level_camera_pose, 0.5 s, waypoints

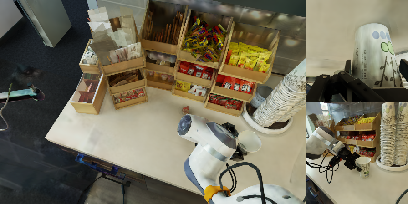R 354 776 261, 77 63 2, -3 0 100, 78. Camera 841, -1 86 52, 100 1 0
R588694315577563502497500600078

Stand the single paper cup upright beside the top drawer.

R589693315577564502496501600078
